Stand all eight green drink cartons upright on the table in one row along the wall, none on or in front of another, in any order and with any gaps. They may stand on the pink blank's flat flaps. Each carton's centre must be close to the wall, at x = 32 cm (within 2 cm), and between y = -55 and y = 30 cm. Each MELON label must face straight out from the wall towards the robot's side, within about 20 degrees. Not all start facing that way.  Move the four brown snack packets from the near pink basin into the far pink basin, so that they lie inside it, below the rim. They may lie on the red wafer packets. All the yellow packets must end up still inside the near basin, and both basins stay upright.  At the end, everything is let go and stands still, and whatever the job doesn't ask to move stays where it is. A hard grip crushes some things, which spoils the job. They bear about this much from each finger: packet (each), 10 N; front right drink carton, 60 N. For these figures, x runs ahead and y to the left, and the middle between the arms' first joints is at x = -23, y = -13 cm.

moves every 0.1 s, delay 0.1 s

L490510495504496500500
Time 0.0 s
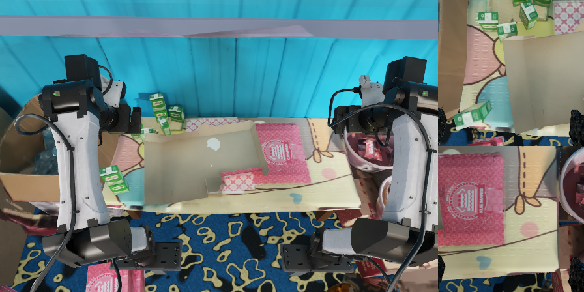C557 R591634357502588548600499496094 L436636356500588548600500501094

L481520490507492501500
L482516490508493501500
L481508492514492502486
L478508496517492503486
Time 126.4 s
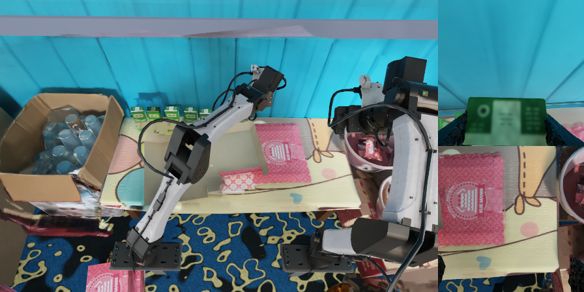C557 R591634357502588548600499496094 L538668421512561578599494490049

L516522506498498507500
L517522510499498506500
L507535504498497507500
L497545496495497509500
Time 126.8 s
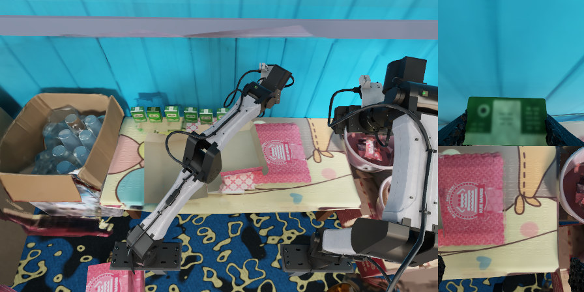C557 R591634357502588548600499496094 L545673426512561579599494489048

L495538497496497508500
L497532500499497505500
L498530500501497503500
L498523501503497502500
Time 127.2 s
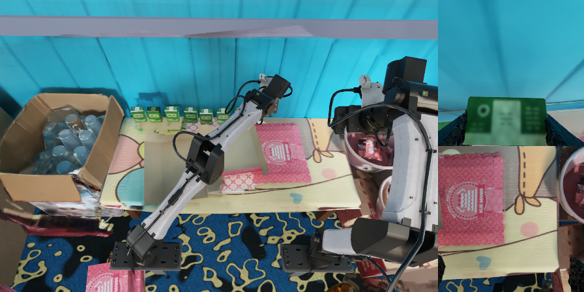C557 R591634357502588548600499496094 L543690425507569572599501489048

L503491506508497496500
L506479508509498495500
L505482506508498496500
L503484504506498497500
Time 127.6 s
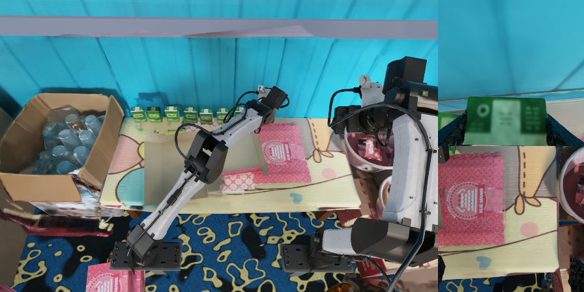C557 R591634357502588548600499496094 L543698424506569572599502490049

L501487502505498498500
L500490501505498499500
L500492500504498500500
L499494500504498500500
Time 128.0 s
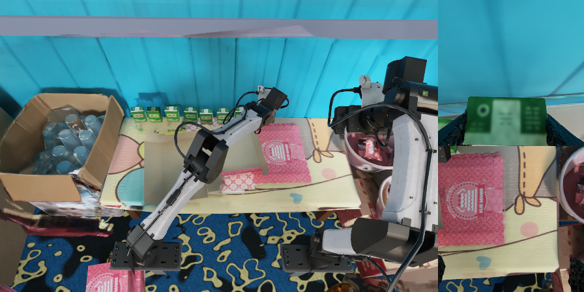C557 R591634357502588548600499496094 L544699425508567574599500490049

L499493500503498501500
L499493499503498501500
L498493499502498501500
L498494499502498501500
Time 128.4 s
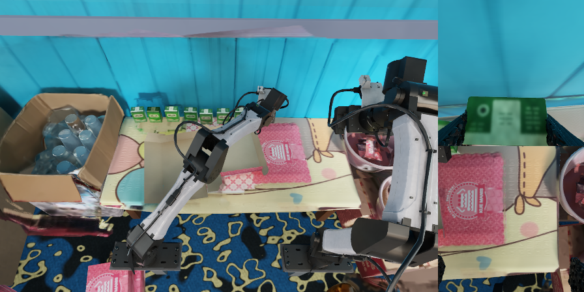C557 R591634357502588548600499496094 L544699425508566575599499490049

L498493499502498502500
L498494499502498502500
L497494500502498502500
L496494501502497502500
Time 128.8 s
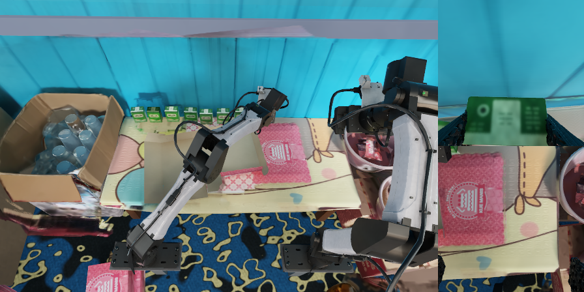C557 R591634357502588548600499496094 L544699425508566575599499490049

L496494501501498501500
L497494500
L499494500
L499494500
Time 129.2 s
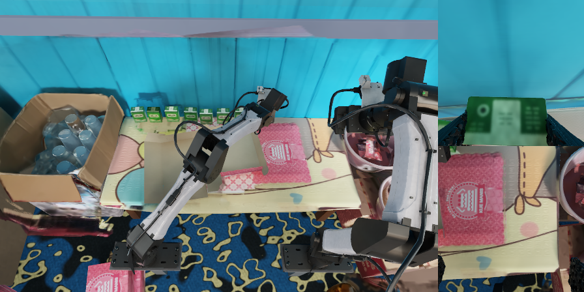C557 R591634357502588548600499496094 L544699426506566575600501491049

L500495500
L500495500
L500494500
L500494500
L501495500
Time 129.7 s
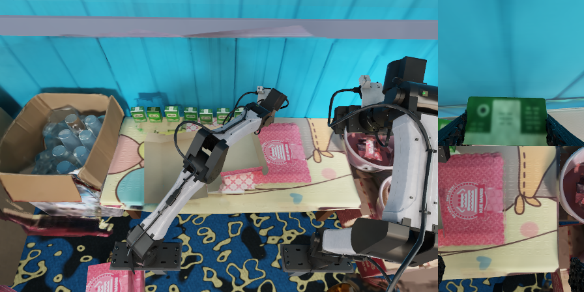C557 R591634357502588548600499496094 L543699425505566575600502492049

L501495500
L502495501
L502495501
L502495501
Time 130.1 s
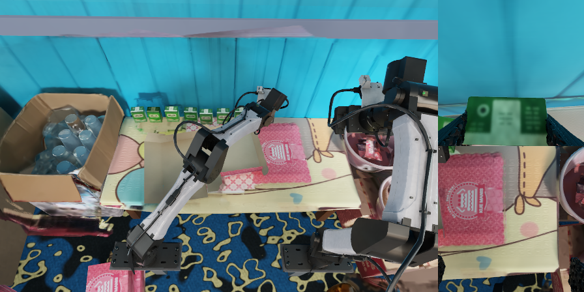C557 R591634357502588548600499496094 L543699425505566575600502492049

L502495501
R513505494499505500500 L502495502502500499517
R525511487499509501500 L502495502502500499517
R525512486499509501500 L502496502501500499510
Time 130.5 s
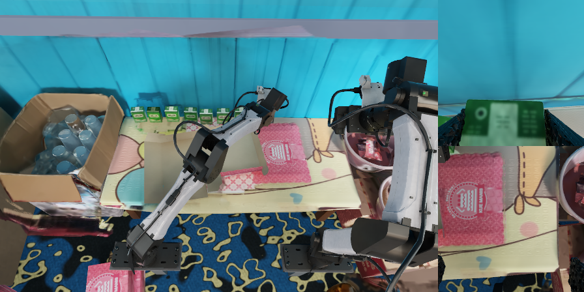C557 R593635356503588547600500494094 L543698425505566575600502492059

R527512484500509501500 L503491498
R527509486502509500500 L503486495
R532510484502510500500 L503483491
R535512484502511500500 L501476488
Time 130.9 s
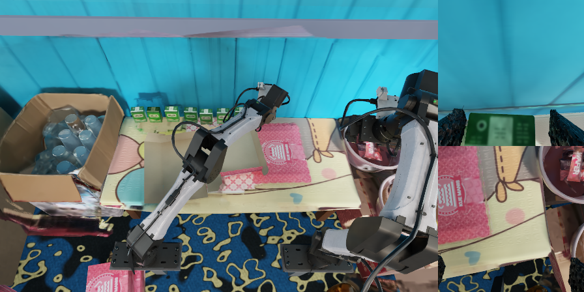C557 R604640350509590542598500479094 L544693426506564577600500492064

R534512485502510500500 L499472487
R534513485502510500500 L496472486497500502500
R534512485502510500500 L492474486497500503500
R534513486502510499500 L487478484496500504500
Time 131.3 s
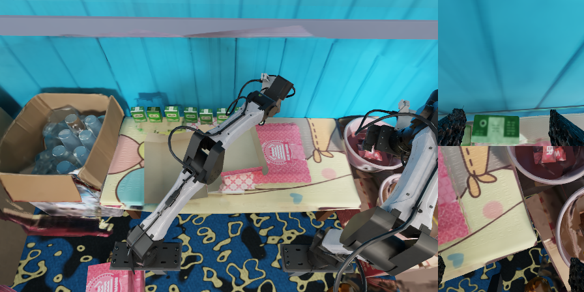C557 R616646344514591538593501464094 L545680424508562578600498491064

R534513486502509499500 L486481484495500504500
R535515487501509500500 L476488483494499504500
R537516487501510500500 L467496482493499504500
R538518488500510501500 L459503481492498505500
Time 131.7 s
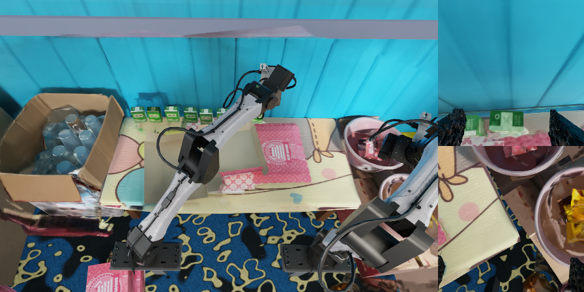C557 R627649338520591536587500450094 L541668419508562578600499491064

R538521487500511502500 L460504486494498502500
R539520486500511501500 L459506491495498500500
R538520485500511501500 L459512491495499500500
R539520485500511501500 L461513490494500499500
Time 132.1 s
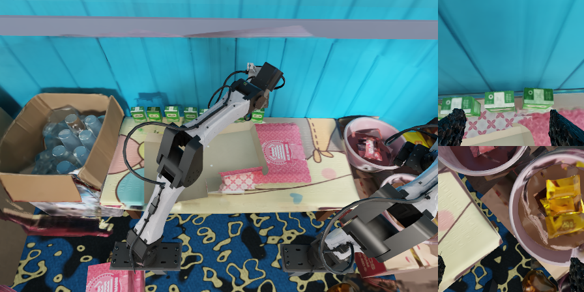C557 R639655333524592531578500438094 L527663412503566575600502494064

R540520484499512501500 L464511488494502499500
R540521484499512501500 L466510488495502499500
R538518485499512500500 L465510487494503500500
R536515485499512499500 L464511486494503500500
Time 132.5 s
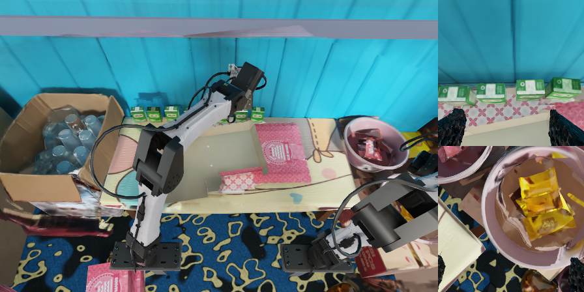C557 R651661328525593526570501429094 L513660407502567574600501497064

R535512485499512498500 L465512486493503501500
R527506489499509498500 L464513485493503501500
R519501494499506498500 L465514485493504501500
R512496497500504497500 L464516484492504502500
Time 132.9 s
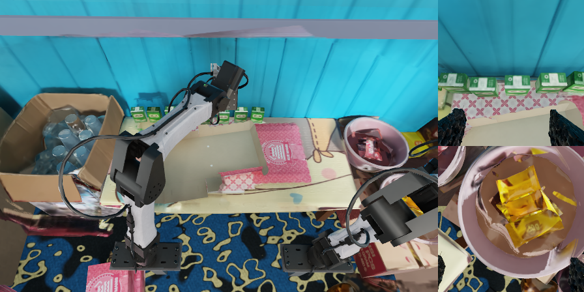C557 R658666324526594523564502423094 L500656402501568573600499499064

R510495498500503497500 L464516484492504502500
R509496498500503497500 L464516483491504502500
R509497497500503498500 L465518481490504502500
R508497498500502498500 L464519480489504502500
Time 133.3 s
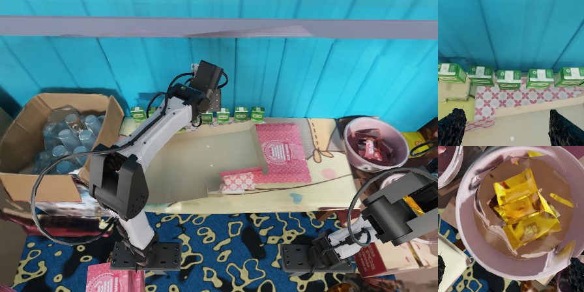C557 R659665324527593523563501422094 L487653397501569573600499500064

R506498498 L463521479488505503500
R503501499 L463523478488505503500
L464523477487505503500
L464523476487506502500
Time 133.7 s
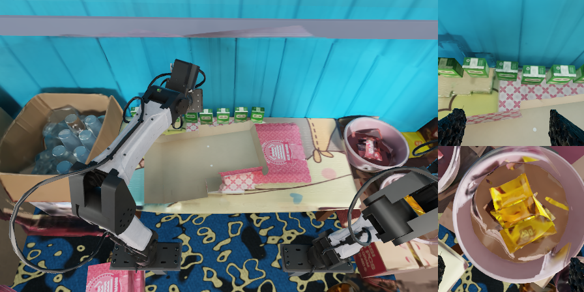C557 R661665324529593523562501421094 L474649392499569572600499503064

L466522477487506502500
L466523476487506502500
L467523477486506501500
L468524477486506501500
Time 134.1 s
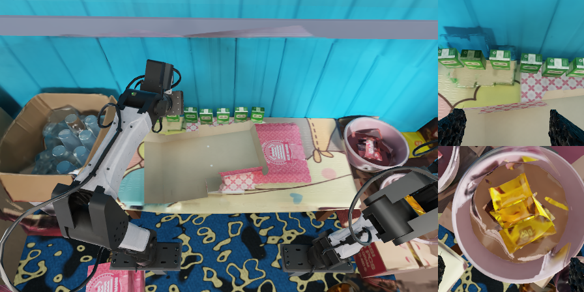C557 R661665324529593523562501421094 L460646386497571570600500504064

L468523477486506500500
L471523477486507500500
L475523478487507499500
L484524482488508499500
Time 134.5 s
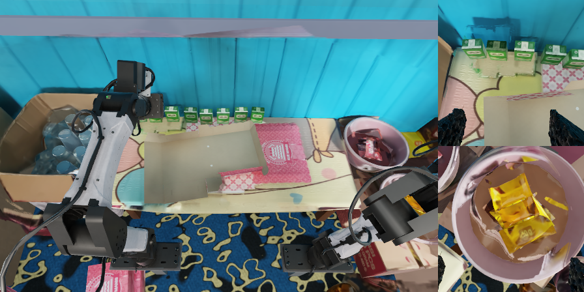C557 R661665324529593523562501421094 L446645381495574567600502506064

L490523485488508498500
L493523487489508498500
L494522489489507497500
L496519491491506497500
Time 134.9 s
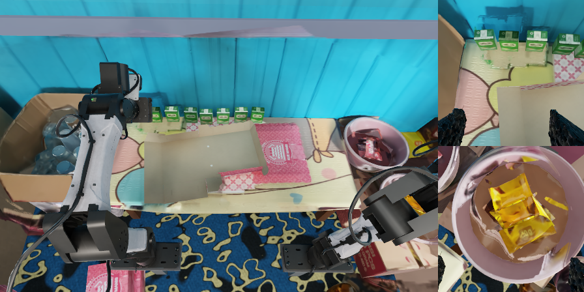C557 R661665324529593523562501421094 L440645377495576564600503505064

L498517492492506497500
L499515494493505496500
L498514494493505496500
L498513495493505496500
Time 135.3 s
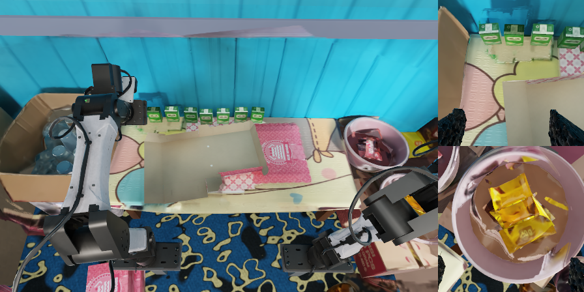C557 R661665324529593523562501421094 L437646375495578563600503504064

L500512495494505496500
L503512497494505496500
L505512498495505496500
L506512499495505496500
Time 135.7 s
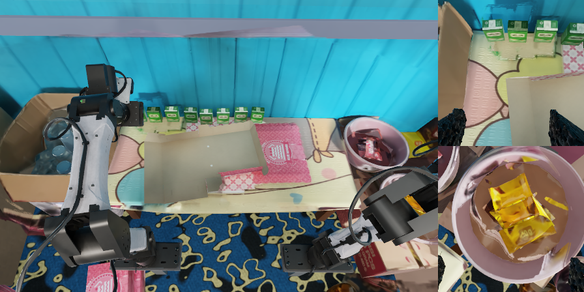C557 R661665324529593523562501421094 L435646374495579561600503504064

L506512499495505496500
L505512499495504496500
L505512499495504496500
L505511500495503497500
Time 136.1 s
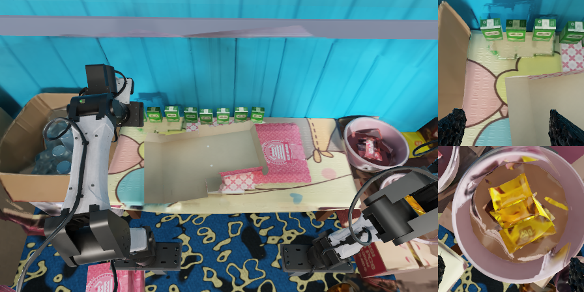C557 R661665324529593523562501421094 L435646373496579561600503503064

L504510501496503497500
L502509502496502498500
L501507502
L500503501
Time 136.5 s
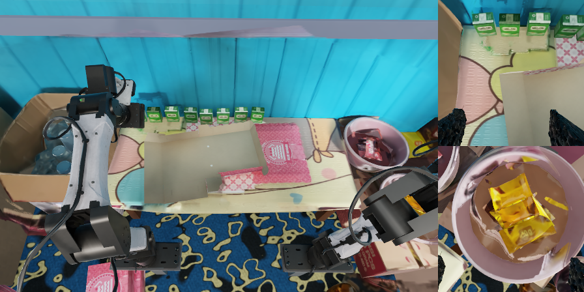C557 R661665324529593523562501421094 L436648373500581558600500500064

hold
hold
hold
hold
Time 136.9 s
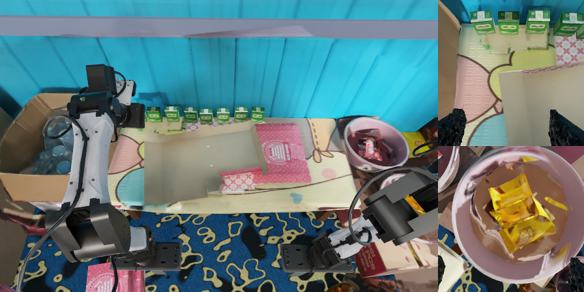C557 R661665324529593523562501421094 L436649373501582558600500499064

hold
R501508498497496503500
R503517496494491505500
R505525493491486508500
R505527491489482509500
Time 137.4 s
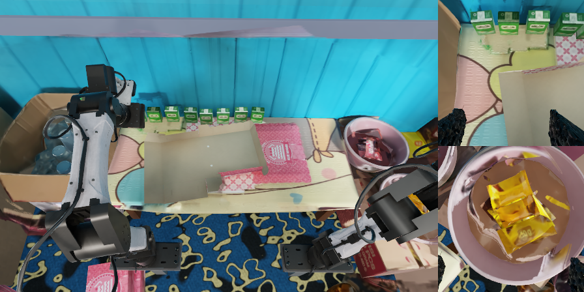C557 R662669324525594521564500423094 L436649373501582558600500499064

R503526490488480509500
R501526490488478510500
R499527489487478511500
R498528488487478512500
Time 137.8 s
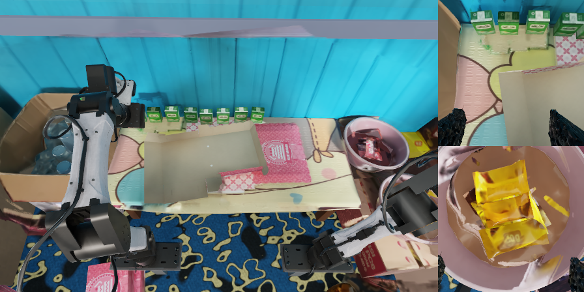C557 R667678322515598514576498435094 L436649373501582558600500499064

R496526489487478512500
R494523490488480512500
R492517492490483510500
R490513494493489508500
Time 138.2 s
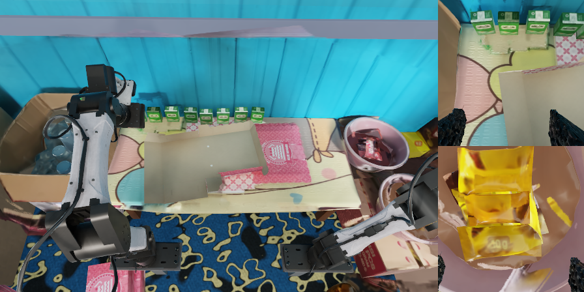C557 R670688320506600505587497451094 L436649373501582558600500499064

R488510495496493506500
R489509496497495506500
R488511497498496506500
R489514497498497506500
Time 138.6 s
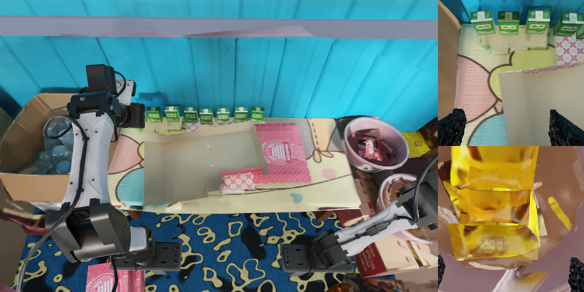C557 R670690319504600502590497456094 L436649373501582558600500499064

R489516497498498505500
R489517497498498505500
R490514497498498505500
R491511497499498504500
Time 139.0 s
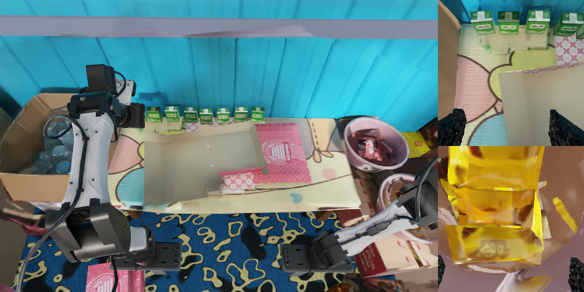C557 R669693319503600502590498456094 L436649373501582558600500499064

R491508497499498504500
R490508497499499505500
R490506497499499505500
R490506497499499505500
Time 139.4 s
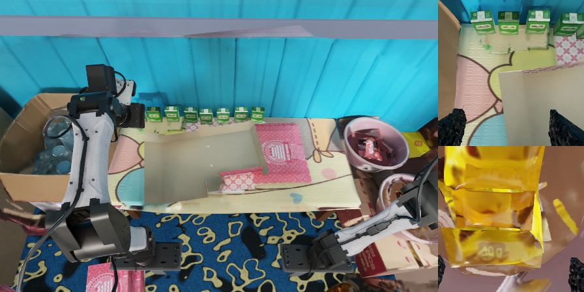C557 R670694319504600502590498456094 L436649373501582558600500499064

R490506497498499504500
R491505498498499504500
R493503499499499503500
R495501500
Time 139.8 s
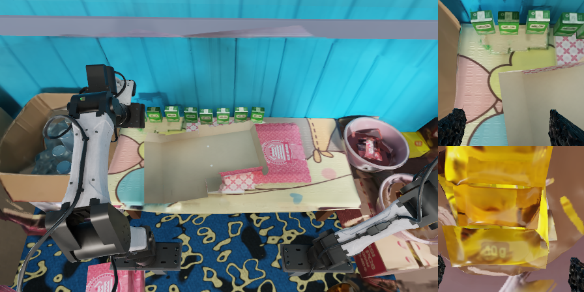C557 R668695318502600501590499457094 L436649373501582558600500499064

R495500500
R496500499
R496499500
R497499500
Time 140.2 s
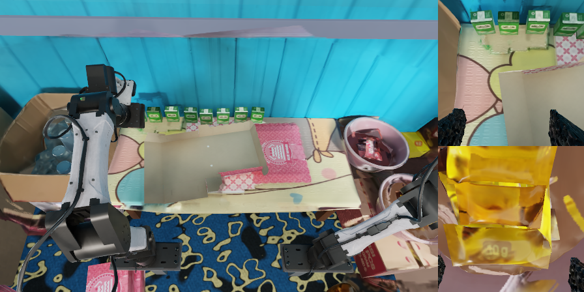C557 R668695318500600501591500457094 L436649373501582558600500499064

hold
hold
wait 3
R498504500
R496509499
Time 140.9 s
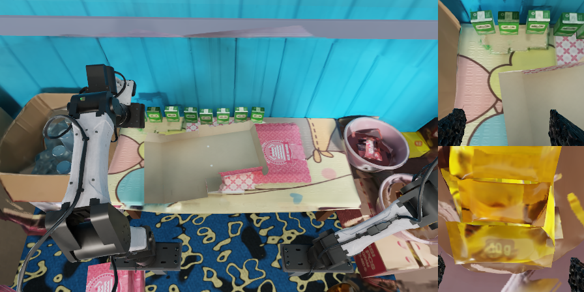C557 R667696318499600500591501457094 L436649373501582558600500499064

R497510499
R505506501501500496500
R511504503502500494500
R513504504502500493500
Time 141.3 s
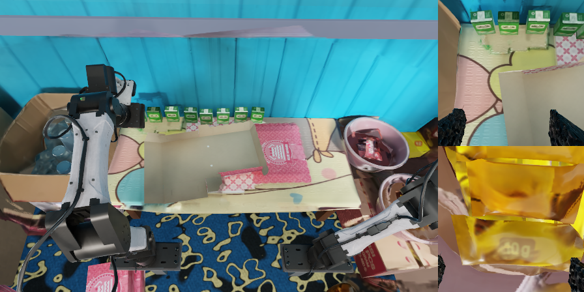C557 R663700316494600498590505457094 L436649373501582558600500499064

R512505504502500494500
R512504504502500494500
R512504503502500494500
R512505503501500495500
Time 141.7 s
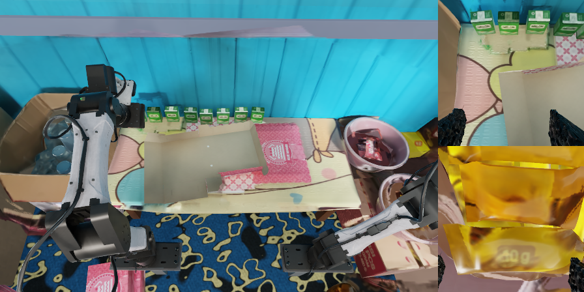C557 R663701316495600498590504457094 L436649373501582558600500499064

R511503504501500495500
R511502504502500495500
R511502503502500495500
R511502503502500495500
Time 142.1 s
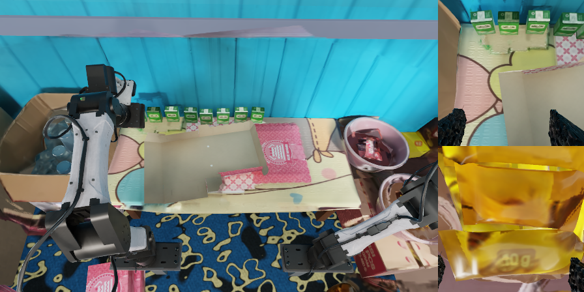C557 R663702316496600498590503457094 L436649373501582558600500499064

R510501504502500496500
R509501504501500496500
R506500503
R504500502
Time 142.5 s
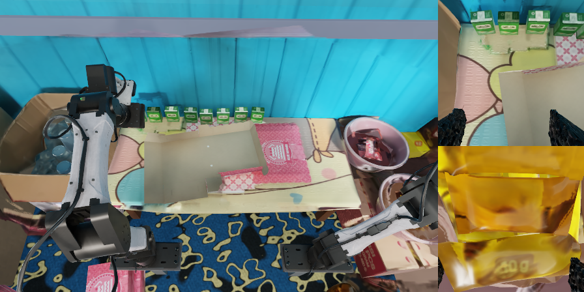C557 R665702317499600499590501457094 L436649373501582558600500499064

R502500500
hold
hold
hold
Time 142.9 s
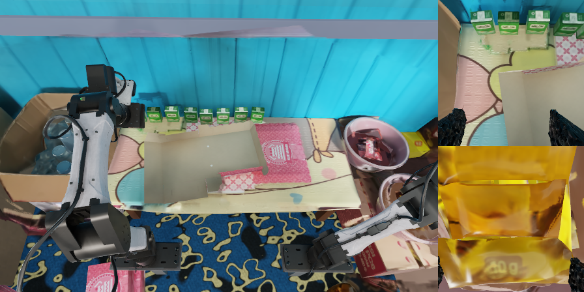C557 R666702317501600500590499457094 L436649373501582558600500499064

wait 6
R498500500500501501490
R498500500500500501490
R499500500500500501495
R498500500
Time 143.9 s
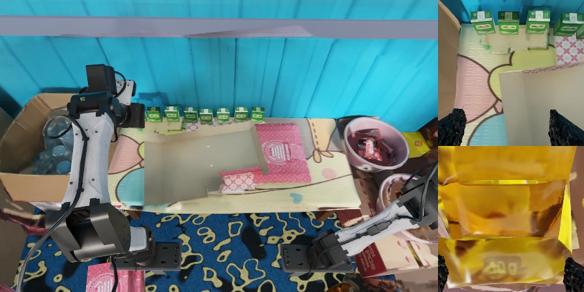C557 R666702317501600500590499457087 L436649373501582558600500499064

R498500500
hold
hold
hold
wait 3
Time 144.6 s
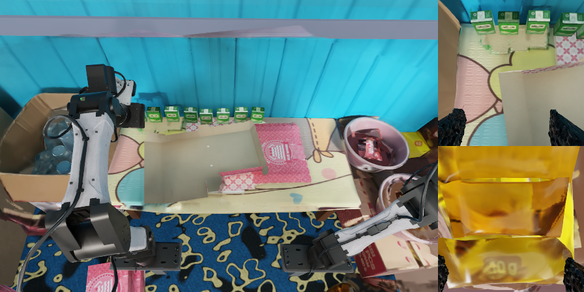C557 R666702317500600500590500457087 L436649373501582558600500499064

R501489500
R501477500
R497471489
R494469481501498498500
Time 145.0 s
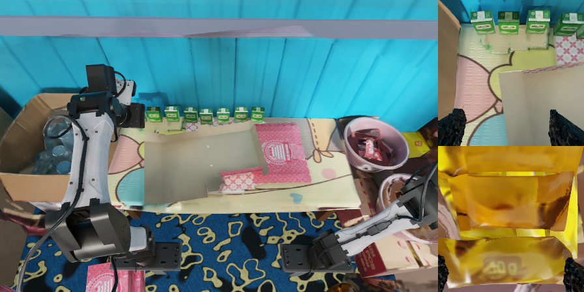C557 R665700317498600499590501457087 L436649373501582558600500499064

R492474480501498498500
R493482480501497496500
R492493484501496496500
R492501486501496497500
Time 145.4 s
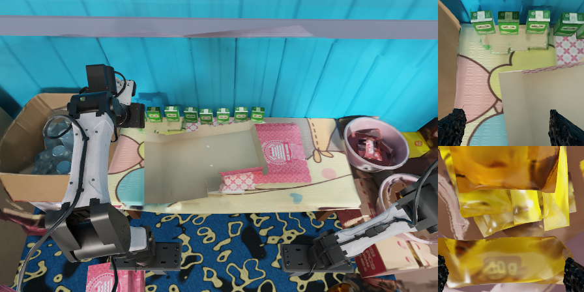C557 R663697311496600499590503457087 L436649373501582558600500499064

R500499489502496495500
R509496495502497492500
R512496499502498491500
R511498500502498491500
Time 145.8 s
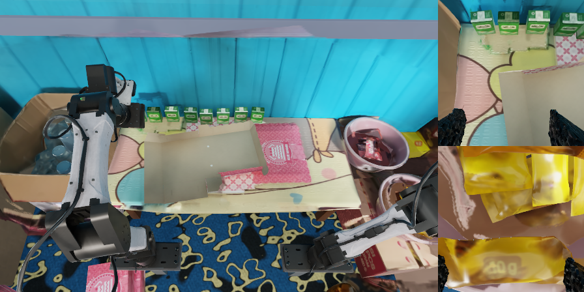C557 R659700307492600498591506459087 L436649373501582558600500499064

R511500500502498491500
R512502500502499491500
R512502501502499491500
R512500501502499492500
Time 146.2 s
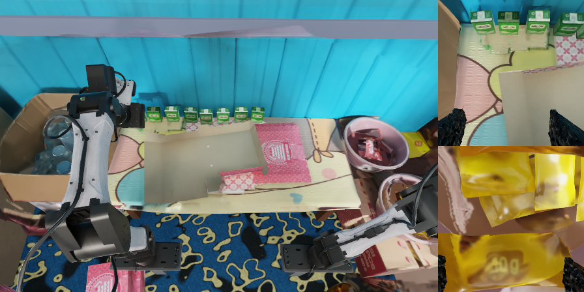C557 R659702307493600498591506460085 L436649373501582558600500499064

R512497501502499492500
R511496501502499493500
R511496501502499493500
R510495500502499493500
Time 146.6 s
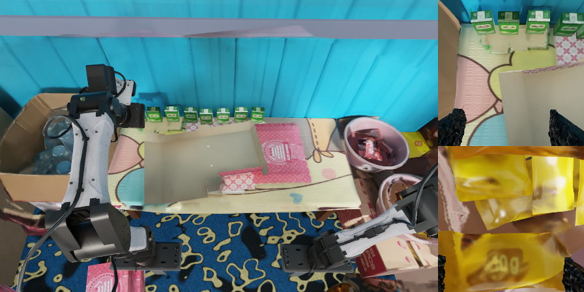C557 R659703307494600498591505460085 L436649373501582558600500499064

R510495500502499493500
R508494500502499494500
R507493500501500495500
R505493501501500496500
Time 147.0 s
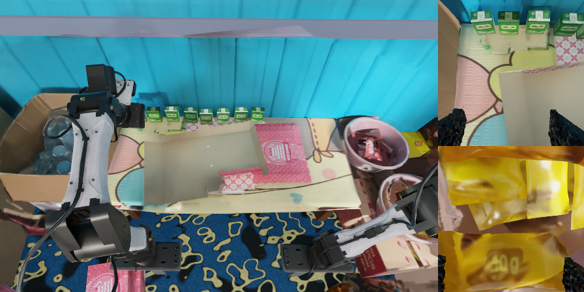C557 R661704307497600499592502461085 L436649373501582558600500499064

R503495501
R501498501
hold
hold
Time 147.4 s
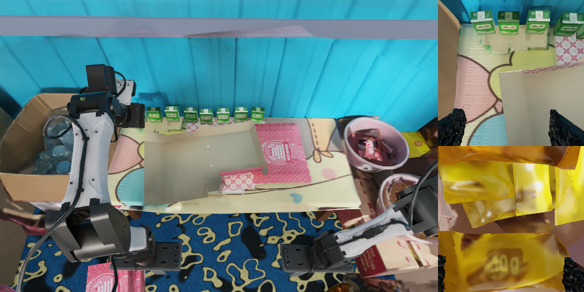C557 R662702307501600500592499461085 L436649373501582558600500499064

hold
R499500501500500501509
R499501501500500501509
R499501501500500501505
hold
